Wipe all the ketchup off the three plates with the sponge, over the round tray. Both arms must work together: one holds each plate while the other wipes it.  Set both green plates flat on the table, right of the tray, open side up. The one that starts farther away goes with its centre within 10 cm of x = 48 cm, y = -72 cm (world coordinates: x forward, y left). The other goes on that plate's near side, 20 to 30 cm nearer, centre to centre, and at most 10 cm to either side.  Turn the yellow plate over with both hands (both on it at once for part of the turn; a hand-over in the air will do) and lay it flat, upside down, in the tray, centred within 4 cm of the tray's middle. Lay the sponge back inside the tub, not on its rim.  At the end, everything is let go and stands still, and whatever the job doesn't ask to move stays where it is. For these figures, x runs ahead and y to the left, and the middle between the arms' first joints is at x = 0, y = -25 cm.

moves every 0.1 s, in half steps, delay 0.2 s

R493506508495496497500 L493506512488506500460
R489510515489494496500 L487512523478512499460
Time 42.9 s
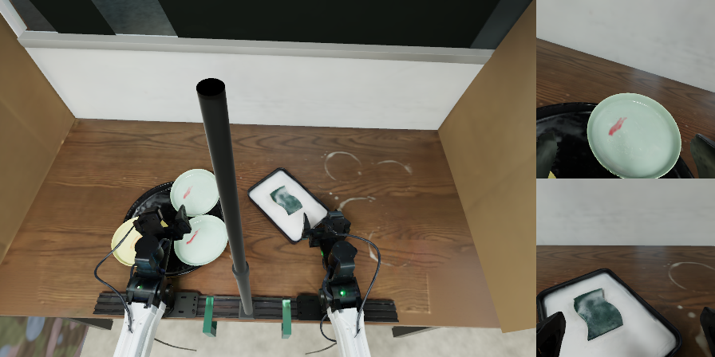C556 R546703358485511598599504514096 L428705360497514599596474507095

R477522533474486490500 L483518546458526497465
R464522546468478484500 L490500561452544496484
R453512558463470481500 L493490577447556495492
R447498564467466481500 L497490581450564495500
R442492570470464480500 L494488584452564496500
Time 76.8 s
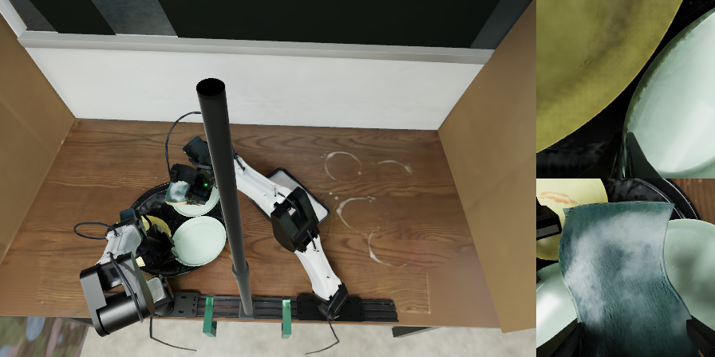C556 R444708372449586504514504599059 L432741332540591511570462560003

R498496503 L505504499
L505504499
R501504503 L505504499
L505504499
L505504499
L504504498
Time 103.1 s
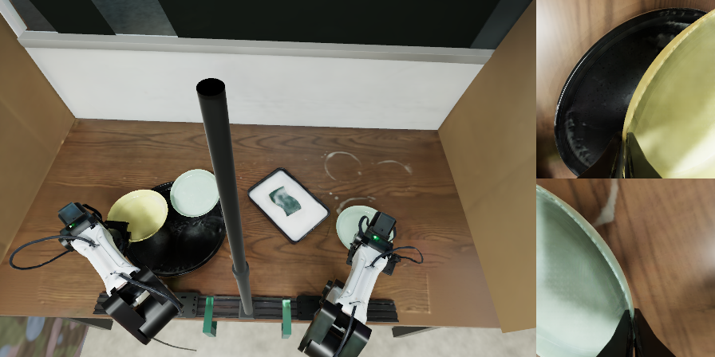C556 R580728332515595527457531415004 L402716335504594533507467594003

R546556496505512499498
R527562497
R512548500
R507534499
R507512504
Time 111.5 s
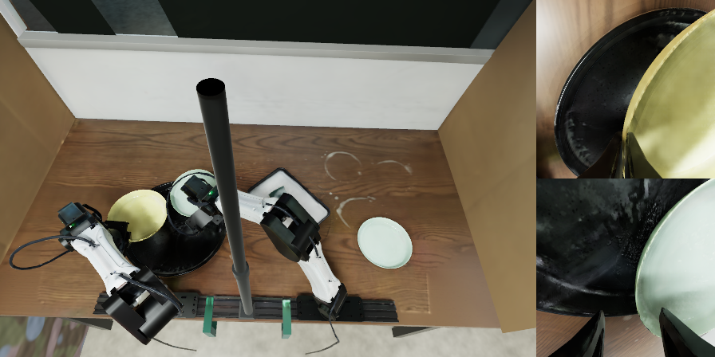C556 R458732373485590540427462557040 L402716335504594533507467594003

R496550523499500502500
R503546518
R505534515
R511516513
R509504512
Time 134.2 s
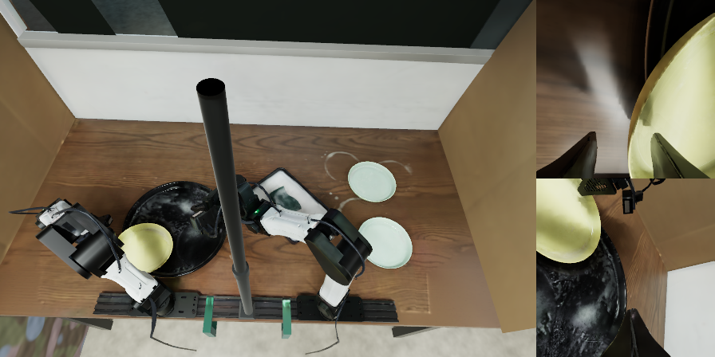C556 R448699356408536515475416549000 L382736333522598495594480526039

R566428533456508512540 L496486502500500500485
R587390545441512519529 L493472505
R591364550434512527520 L488440509
R582348547434508531507 L482408515
R557372533442504529500 L485394526515506513498
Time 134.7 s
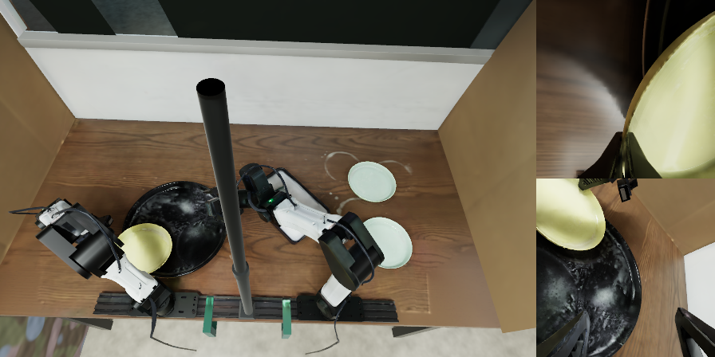C556 R461695363409540513480432570064 L383735332523597493594479527003

R537394524449502524500 L494392531527510522498
R506428510462498518500 L517394542546522533498
R483448509474498513500 L537398553563532538498
R471472506483498509500 L557404558572540539498
R468490512488500505500 L571416557573544537498
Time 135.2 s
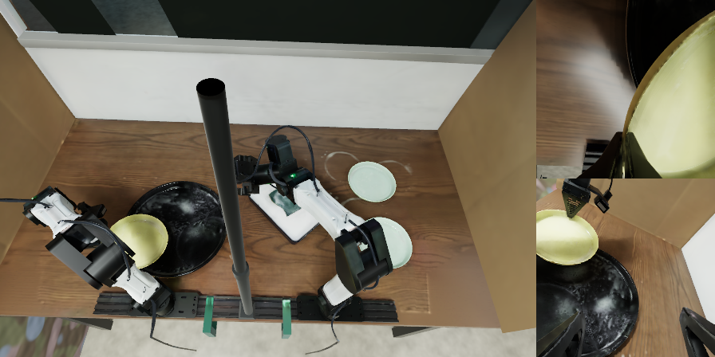C556 R471676370405530507493456589068 L383718335512599503597487521003

R473496507492500502500 L577420558572548534498
R480492507 L580422557572548534498
R487488511 L580420557572550534498
R489488512 L582420554572550534498
R489488512 L586420551570550535498
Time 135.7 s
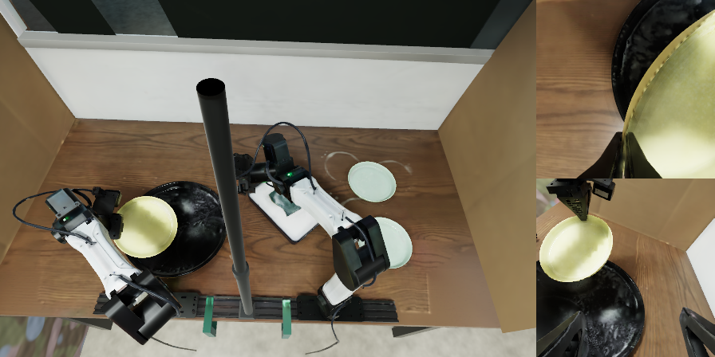C556 R469676370404529505493461592068 L394702346488587548598517495003

R489488512 L587420550568550534498
R491490511 L589422546567548536498
R496496507 L586424542565548535498
R497498505 L587430538563546536498
L583430536561544535498
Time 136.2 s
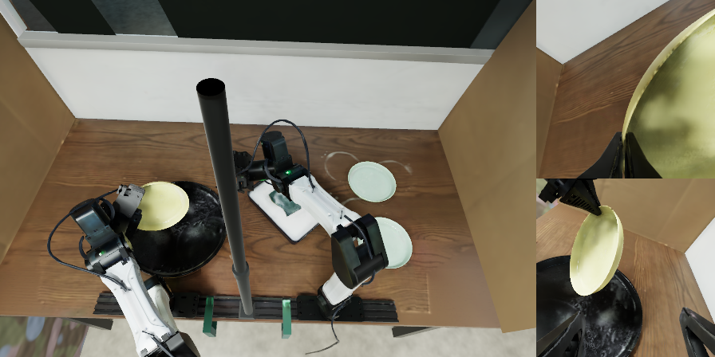C556 R467674371404528505494461592068 L407684357486546588583553485003

L583432531561544535498
L579434531560542536498
L568450523547536534498
L556468518534530529498
L533490510516518516498
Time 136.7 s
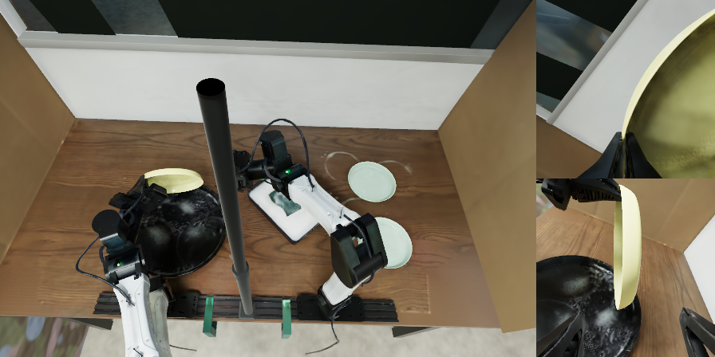C556 R467674371404528506494461592068 L422667366507497600562579498003

L522498501506512510498
L516496496503508506498
L515490495504506505498
L512490495504506505498
L510490494504504505498
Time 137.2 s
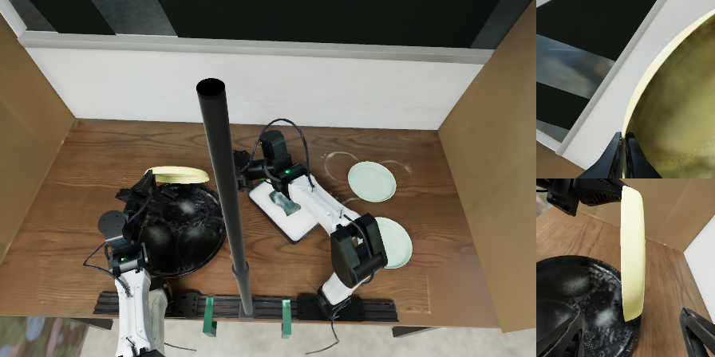C556 R467674371404528506494461592068 L426666368515489598555583501003

L507490495504504505498
L506492497
L504494498
L501496498
L501496498
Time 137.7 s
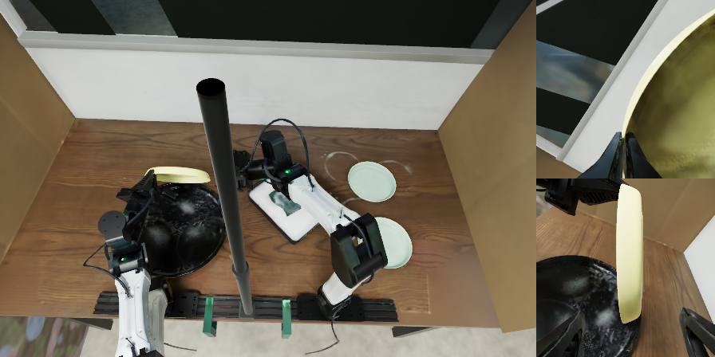C556 R467674371404528506494461592068 L428665368518488598554584501003

hold
hold
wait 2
R485502498502500501500
R470500497503502502500
R455504498
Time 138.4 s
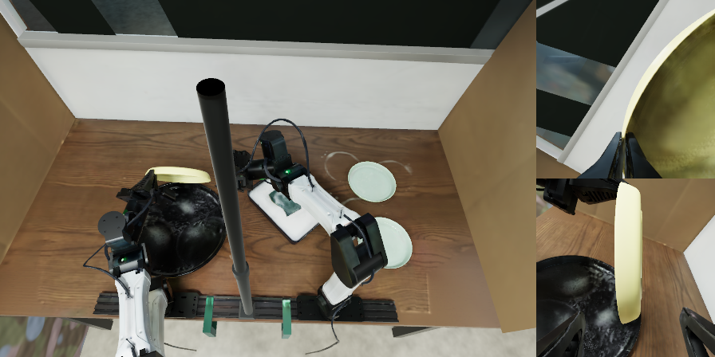C556 R467674371404528506494461592068 L428664368518487597553585501003

R449506501502506501500
R459508507500508500500
R473506510498508499500
R489502512498506499500
R497498510
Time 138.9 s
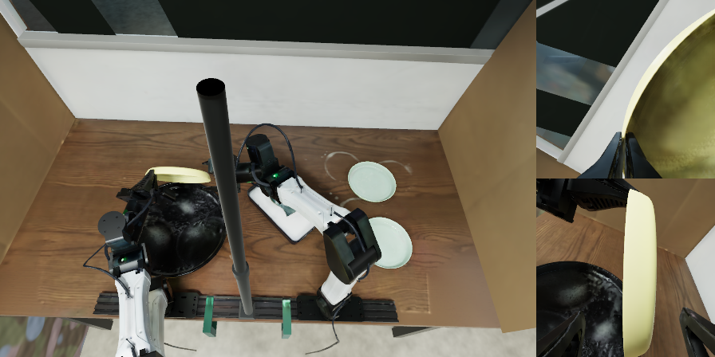C556 R458676370404528506494459591068 L428664368518487597553585501003

R499496506
R500498504
R498498503
hold
hold
hold
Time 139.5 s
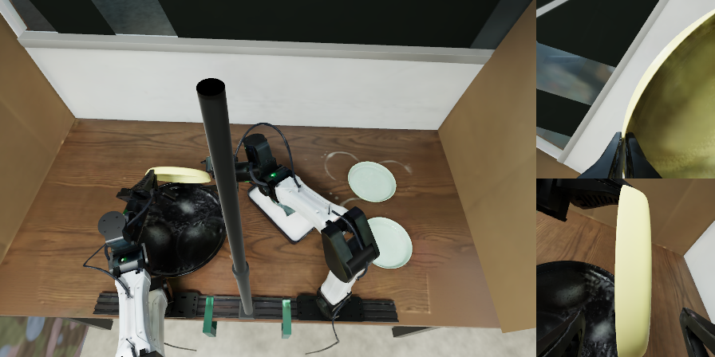C556 R457676371404528507495460591068 L428664368518487597553585501003

hold
hold
hold
R500500500500500500460
R500500500500500500460
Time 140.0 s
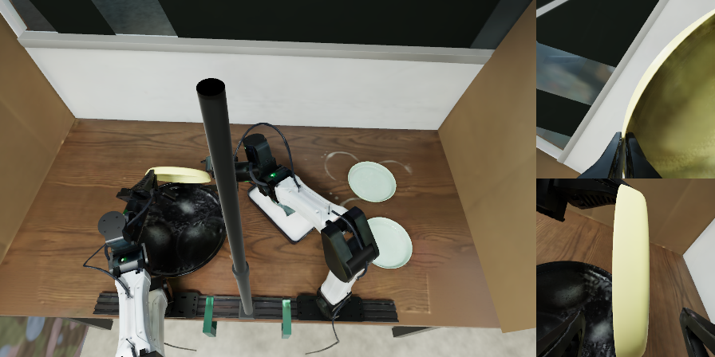C556 R457676371404528508496460591068 L428664368518487597553585501003

R500500500500500500460
R500500500500500500471
R502500501500500500478
R502500501500500500478
R502500501500500500478
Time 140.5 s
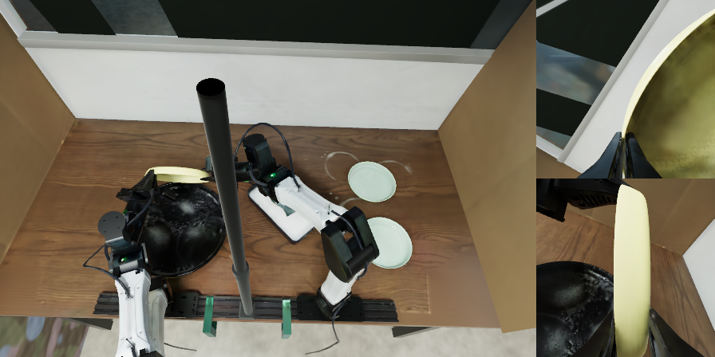C556 R457676371404528508496460591023 L428664368518487598553585501003

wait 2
L500500500500500500536
L500498500500500500536
R501500498499500502480 L500498500500500500521
R502498497501500503480
R502498497499500502480
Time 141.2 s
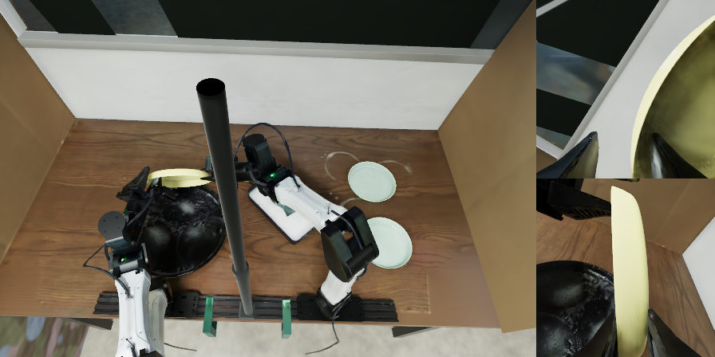C556 R457676371404528509496460591021 L428664368518487598553585501037

R503502495
R503504495 L496500486
R503502495 L494504474
R503504495 L491506447
R503504495 L488516429
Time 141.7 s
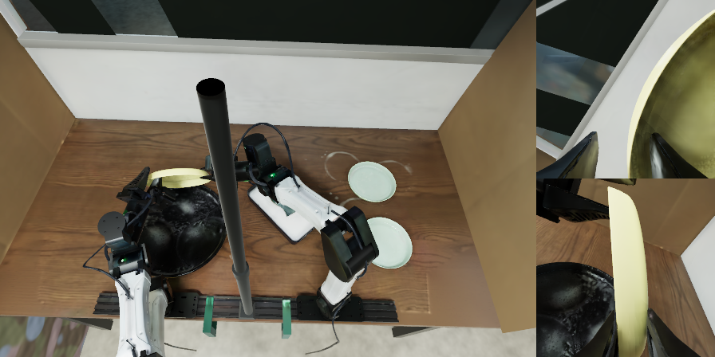C556 R456675372404527509497459591020 L428664366518487598553585501037

R503504495500498500483 L491520431
R504506500501502498483 L491528444
R511508513502506497484 L491530472494502494500
R510508515502508497490 L490530490493500492500
R510508515502508497490 L485526503493496492500
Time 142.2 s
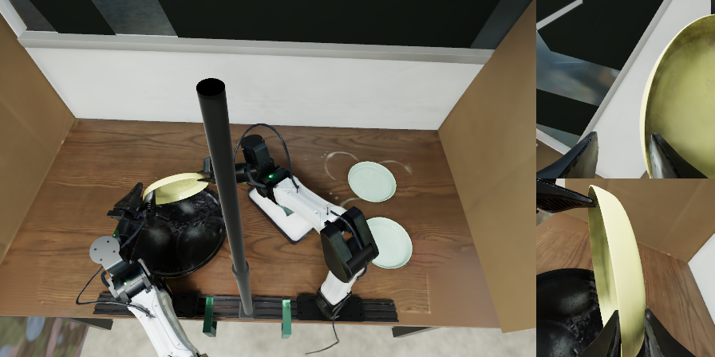C556 R455674368403525504493460592017 L428663353521485597550586502037

R507506511502506497490 L479524504495492493500
R505504507 L474522506497488494500
R502502504 L471520506499486493500
L471514506499484493500
L474508506500486496500
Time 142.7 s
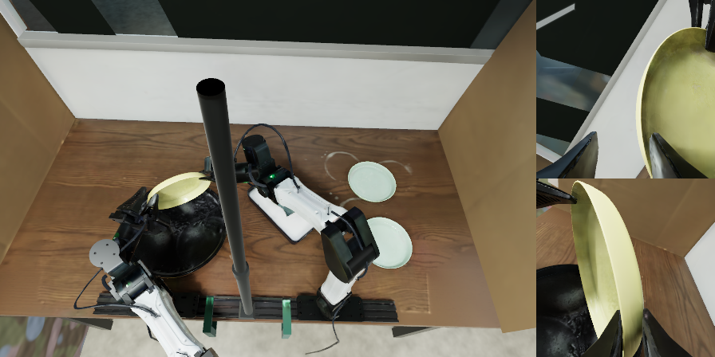C556 R456676370404527508496460592015 L429665352526488596552586497037

R499498497 L475504507501486498500
R500496496 L475504507501486498500
R500498496 L476504509501486498500
R499498497 L477504512501486498500
L478502518501486498500
R499498497 L481500521501486498500
R497498494 L481500521501486498500
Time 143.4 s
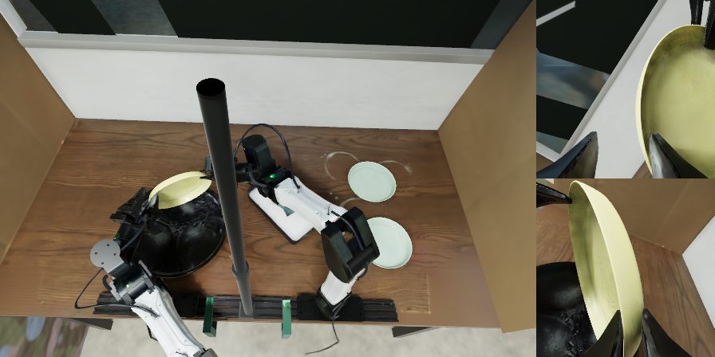C556 R456676371404528509497460592015 L429666352525488596553585497037

R496498491 L482498520500486500500
R494498487502494501490 L484496516500486500500
R492496486501492503490 L487492515502488501500
R493496484499492502490 L486490513501488503500
R492496482499490502490 L488490509501490503500
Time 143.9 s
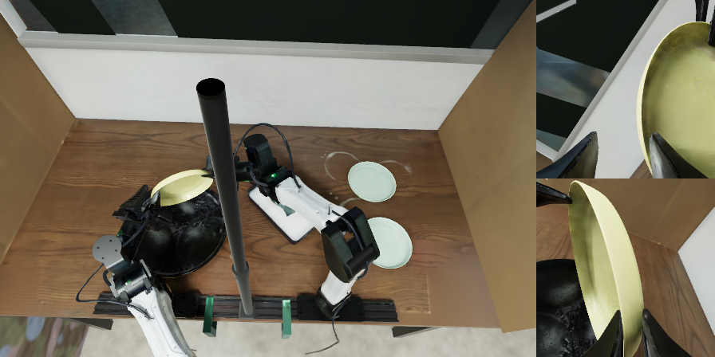C556 R457676373405528512499459591015 L429666355524487596555584497037

R493496484499490502490 L487488506501490503500
R493496484498490503490 L487488506502490504500
R493494484498492503490 L485486505502490504500
R493494484498490503490 L485486505502490504500
R493494484498490503490 L486486504502492504500
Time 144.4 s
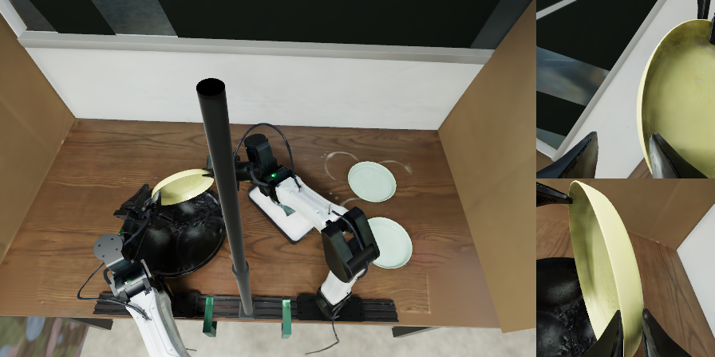C556 R458676373405529513500459591015 L430667355523488597555584497037

R493494484498490503490 L486486504502492504500
R493494484498492503490 L490490506502492504500
R493494484498492503490 L493492505502492504500
R493494484498490503490 L495494504502492504500
R493496484498490503490 L498498503502492501500
R494496483498490503490 L501500503502492501500
R494496483498490503490 L502502501502494504500
R492496482498490503490 L504502500
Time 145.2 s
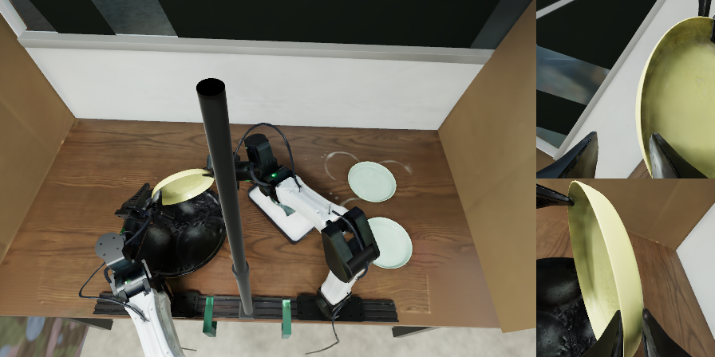C556 R458676373405528513500459591015 L430667356521488597555584499037

R491496483499492502490 L506506501
R494498487499494502490 L503508502
R493500492 L500510500
R495500493 L500512500499496502492
R495502493 L502516501499498502492
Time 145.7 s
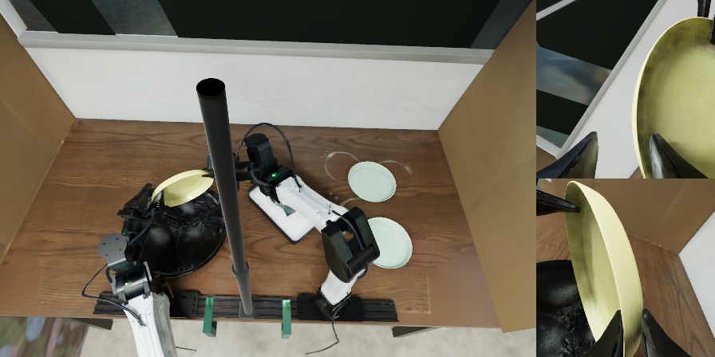C556 R458675372404527510498459591014 L431667356520487597554584500037

R496502495 L503516502499498502486
R496502495 L503518502499498502489
R498504496 L501516503499498502484
R498504496 L501516503501498503489
R498504496 L499514502501496503484
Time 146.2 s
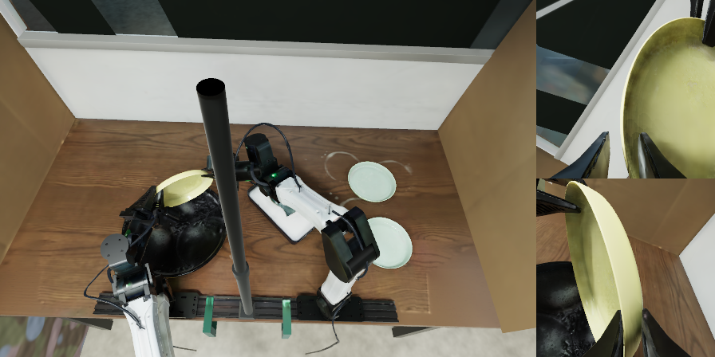C556 R457675372404527510498459591014 L432668356520488597554584499019

R498506496 L499514502501496503488
R499506497 L501516503500498504490
R500506500 L502520504500500509491
R502504501 L504520505499502511491
R502506501 L504522505498502512492
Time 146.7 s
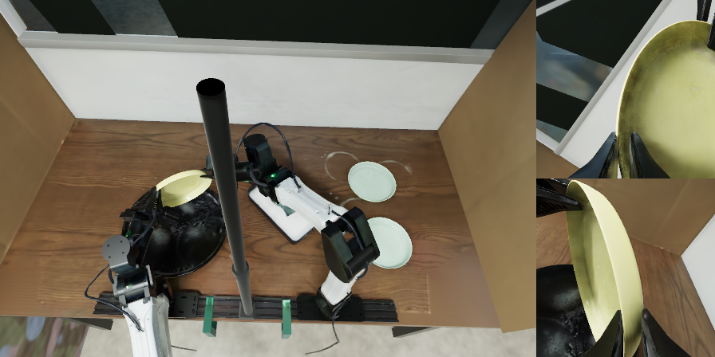C556 R457675371404526509498461592014 L432668356518486597558581501009

R502504501 L504522505498502512492
R502504501 L504522505498502512492
R502504501 L504522505498502512492
R502506501 L504522505498502512492
R502504501504500498540 L504522505498502512492
R502506501504500498540 L504522505498502512492
R504498516507506499540 L509526505496506511500
R509498533505516499533 L515516502497508505500
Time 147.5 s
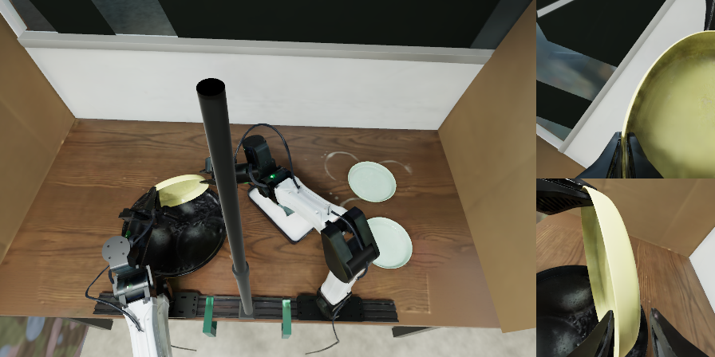C556 R456676368404527503492462592039 L431668356515485598557582504004

R507502532502518497525 L517506498497510501500
R507502532500518496509 L515502497498510499497
R506502529499516497500 L513498498499508497497
R506500522499512497500 L510498499501506498497
R504500514498508499500 L505496499
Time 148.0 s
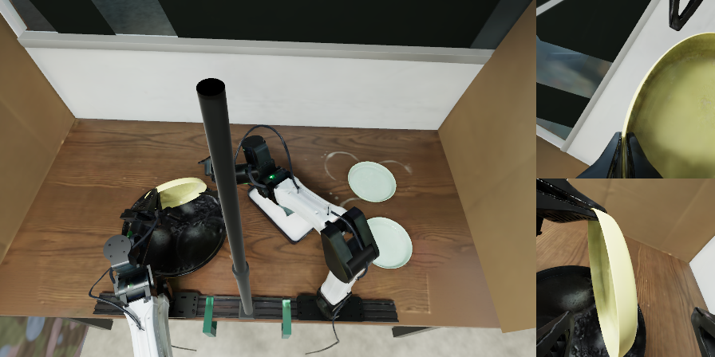C556 R456676368404526504492459591084 L431671356516488598552585502004

R501498507 L503498499
L503498499
hold
hold
hold
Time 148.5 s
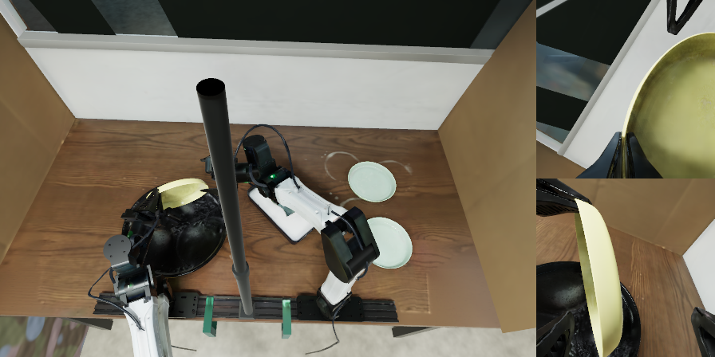C556 R457676371404527508496460591084 L432671356518488598553585501004

hold
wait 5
R496498502500496500500 L498494508500504500497
R493498508497494501500 L495488518501506503497
R488498521492490502500 L488486537495512504497
R483508530486486501500 L486482549494518506497
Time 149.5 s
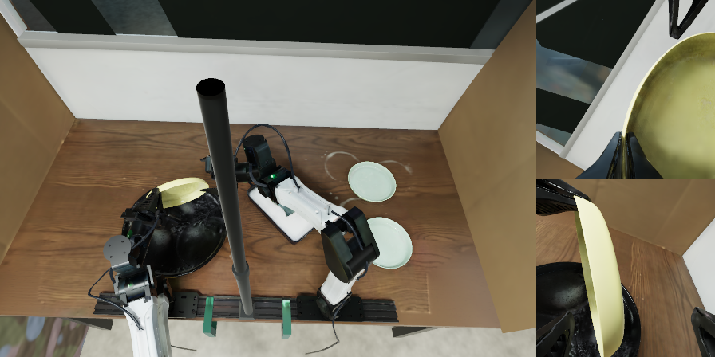C556 R456675371404527508496459591084 L432669357519485597552585503004

R478514534481482501500 L485470554495522509497
R477512533480478502500 L492454551499526511497
R477506528479476504485 L495444550501528514497
R478506527479476504485 L495444550503528515497
R481506517484480504492 L495452541504522514497
